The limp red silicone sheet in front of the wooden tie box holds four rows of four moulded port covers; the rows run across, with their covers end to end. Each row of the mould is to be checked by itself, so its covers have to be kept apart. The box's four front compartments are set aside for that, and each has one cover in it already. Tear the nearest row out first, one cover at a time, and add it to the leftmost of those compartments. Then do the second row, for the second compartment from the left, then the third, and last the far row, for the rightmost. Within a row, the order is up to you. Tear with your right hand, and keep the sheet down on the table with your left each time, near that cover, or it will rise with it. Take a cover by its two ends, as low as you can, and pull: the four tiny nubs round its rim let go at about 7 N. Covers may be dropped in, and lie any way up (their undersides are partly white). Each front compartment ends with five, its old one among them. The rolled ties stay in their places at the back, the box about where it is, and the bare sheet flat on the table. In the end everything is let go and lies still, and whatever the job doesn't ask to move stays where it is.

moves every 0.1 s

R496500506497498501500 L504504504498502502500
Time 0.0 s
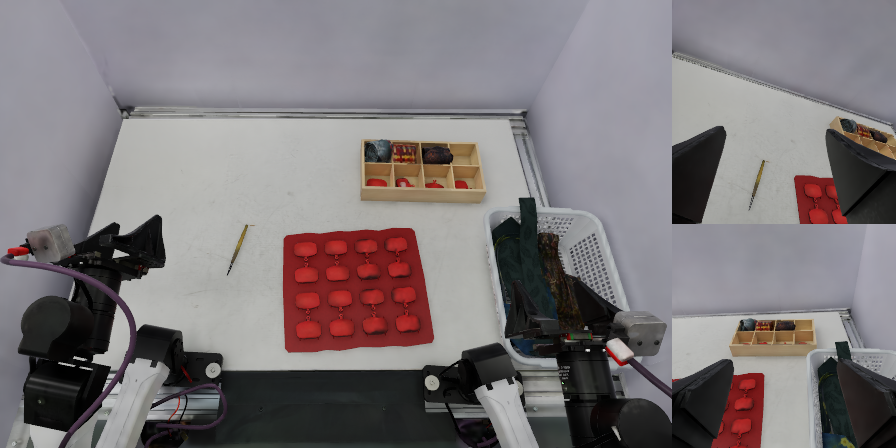C560 R577642309498484599600505502081 L424651339501488599592460494081

R492500512494495502500 L507507507496505504500
R483501523489492504500 L516515513493509508490
R475501533484488506500 L523521518490513513490
R469501537481487507500 L524526521489512517487
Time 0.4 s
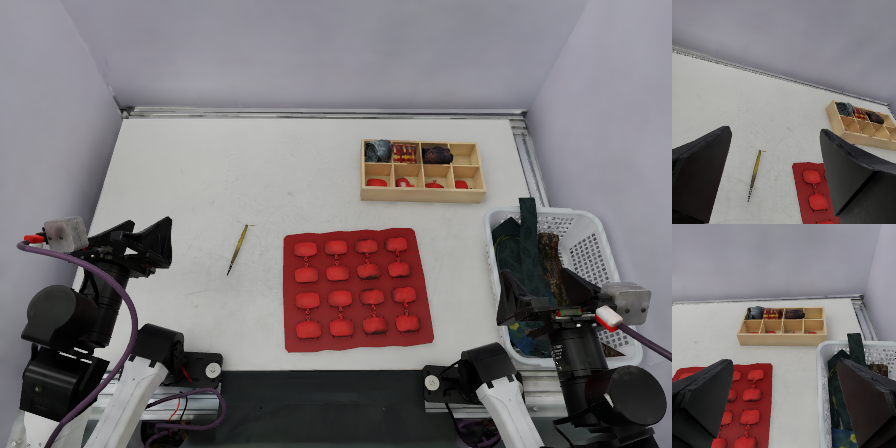C560 R573644316492496600599508508081 L428655341511495599593465488071

R466499534481486508500 L527526520490515518494
R466499529483487509495 L531524515492517519490
R465499526484488509495 L533522512494518519494
R464501524484489509494 L532520509495517519490
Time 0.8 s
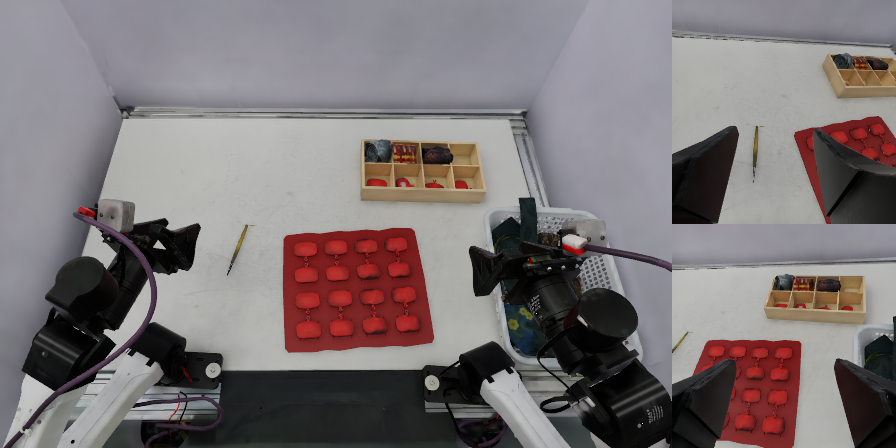C560 R563647327479516596597516518077 L439664345531510595593478471060

R463502523484490508500 L525520510497513519494
R461504521484490507500 L523519508498512519490
R459506519484490507500 L525520506499514518494
R461506517484493506500 L528518503500515518490
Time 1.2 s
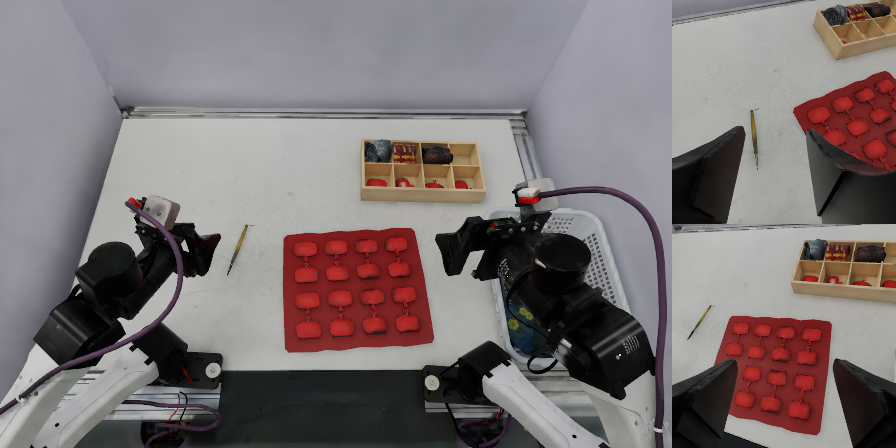C560 R551652335468534588594524525075 L447672346542522588591493458049

R462506516484494506500 L527518502501515518494
R461507513484494506500 L529517499502516517490
R461509512485495505500 L527517498503516517494
R460510509485495505494 L525517497503515517491
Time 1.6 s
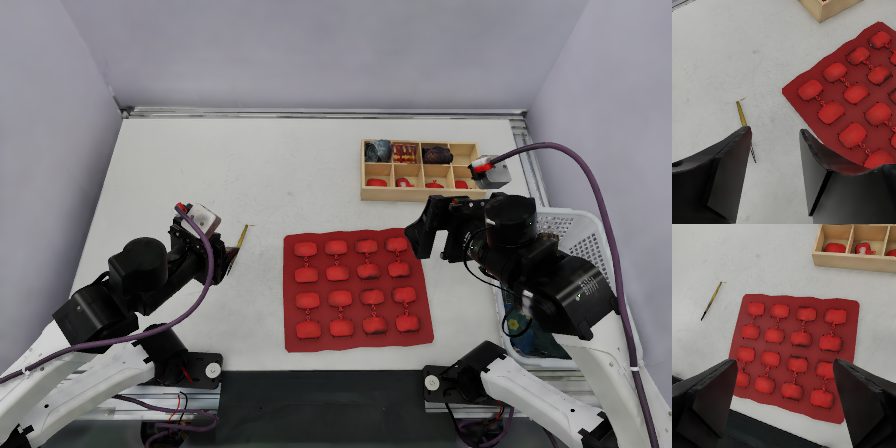C560 R542657340463548580592529525075 L455679344552532579583505444038

R459511507485495504494 L525517496504516516494
R460511506485496504495 L525517494505516516491
R461512504486497503500 L524517492505517516494
R461513501486497503500 L524516490506517515491
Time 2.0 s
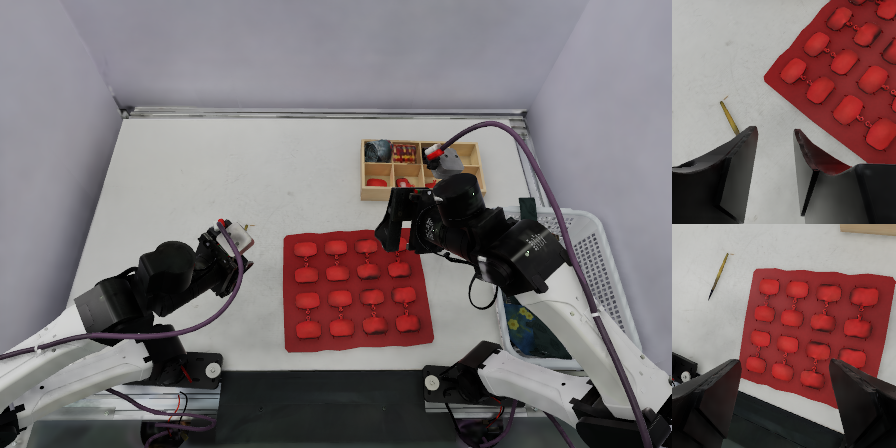C560 R528667343460564566591533524069 L463688340560543567567520428028

R461513499486498502500 L523515490506517515494
R462515498486498502500 L521516488507517515491
R463514497487499501500 L521516488507517514495
R464516495487499501495 L519516487508517514491
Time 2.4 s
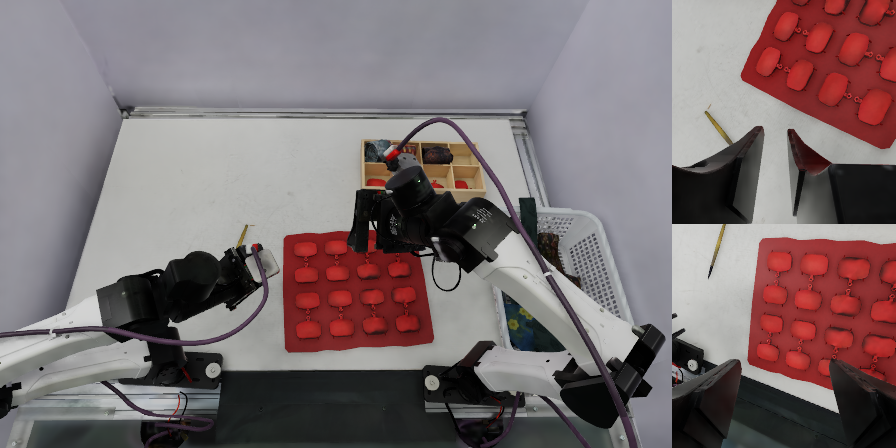C560 R517676343460575553592534521068 L470695334564552556547531418018

R463517494487499500495 L518516486508517513494
R465519492488500499500 L517516485508517513492
R465519491488500499500 L517515484508518513500
R467520489488500498500 L515515484509518513495
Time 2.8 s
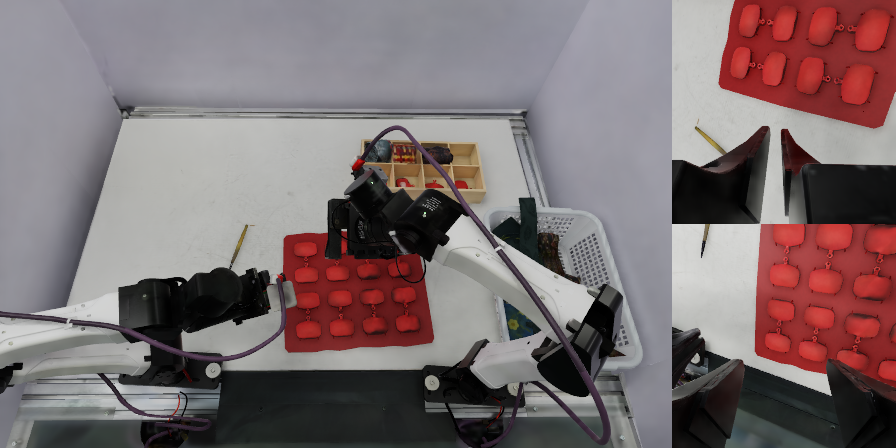C560 R507686341463584541593532517065 L474701328566560546525540412008

R467520489488501498500 L514515483509518512500
R469522487489501497500 L512516483510518512493
R470524484489501497500 L512515482510518511500
R472524483489501496500 L511515483510518511500
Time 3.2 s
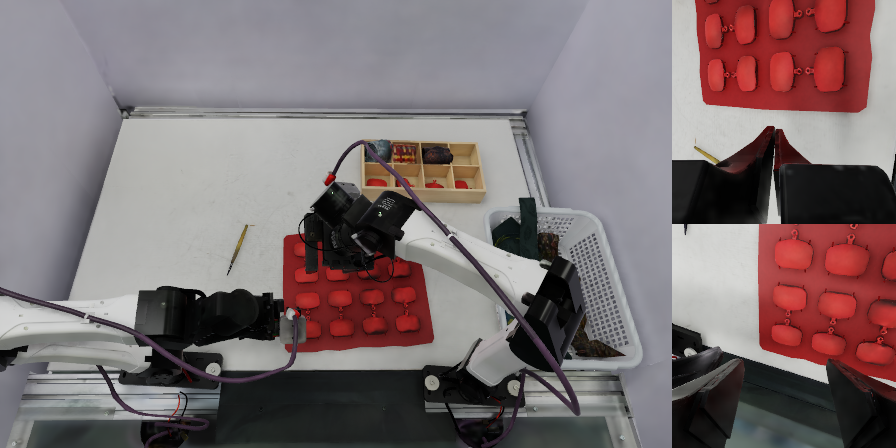C560 R498696337469590529595528514065 L477708321565567537501548412000

R472524483489502496500 L510514482510518510500
R472524483490502496500 L508514482511519510500
R475526481490502495500 L507514482511519510500
R477526479490502494500 L506514482511519509500
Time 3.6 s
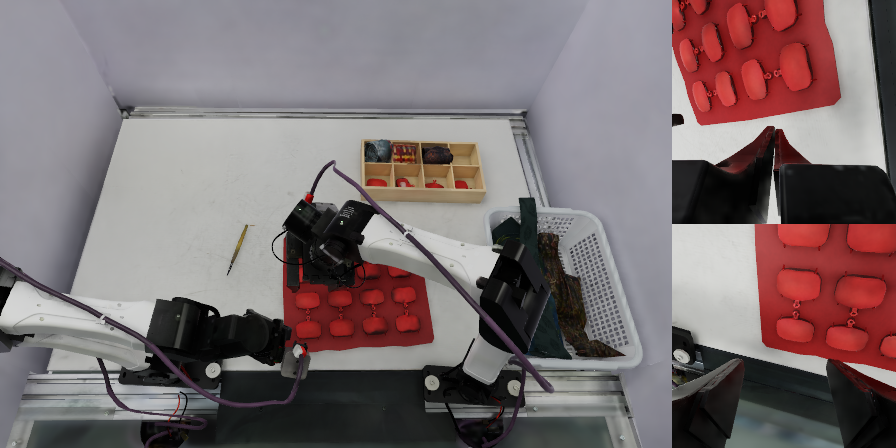C560 R492706333475595520597523511065 L478713314563572530480552417000

R477526479491502494500 L505514482511519509500
R483515485494502496500 L504508489509513506500
R487514485495502496500 L504506491508512505500
R488512487495502497500 L503505492508511504500
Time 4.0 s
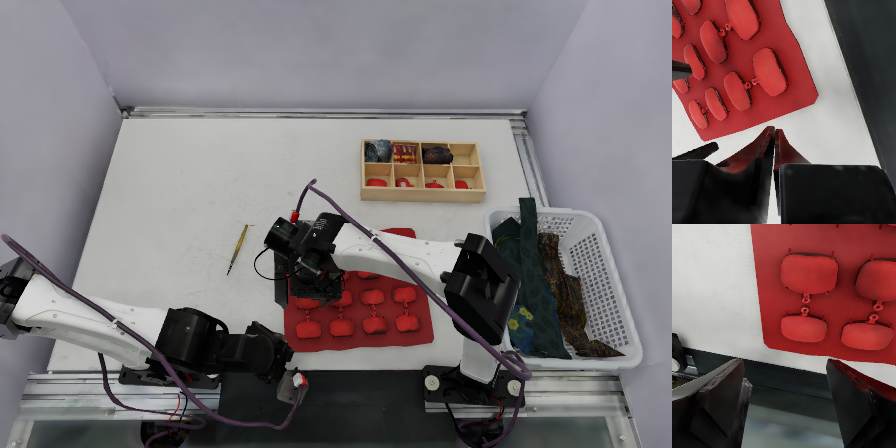C560 R487715327482598512598517508065 L478718309560576525460555427000

R488513486495502496500 L503506490508512504500
R490510489496502497500 L502504493506509503500
R492507490497502497500 L502503496506507502500
R493503491498501498500 L502501497505506501500
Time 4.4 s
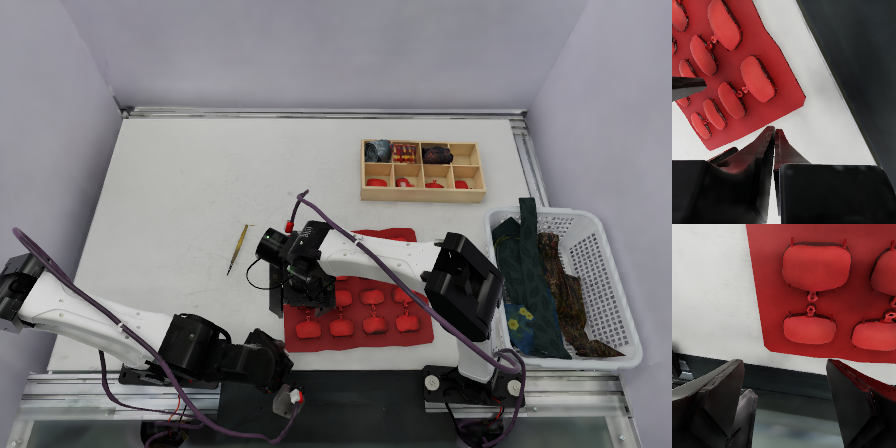C560 R485720324486599508599514506065 L478720306559578522451556433000

R493504491498501498500 L502502496505507501500
R494505491498501498500 L502502496505506501500
R494504492498501498500 L502502497505506501500
R494503493498501498500 L502502497505505501500
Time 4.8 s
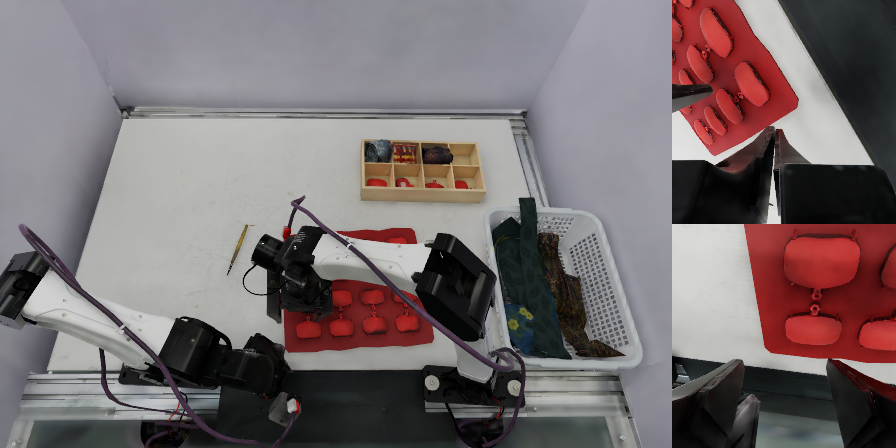C560 R484723322488599506599511506065 L478722304558579521446556438000

R494503493 L502502498505505501500
R494503492498500498500 L502501498504505501500
R494500494 L502500499504504500500
R495498496 L503499500503502499500
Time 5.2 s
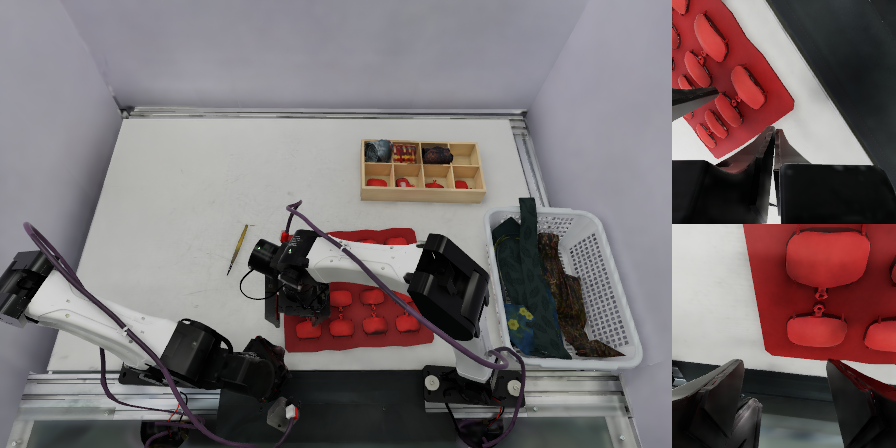C560 R483725321490599505599510506065 L477722304557579520443557441000

R496496497 L502499500503502499500
R497495497 L502498501
R497495497 L502498501
R497495497 L502498501
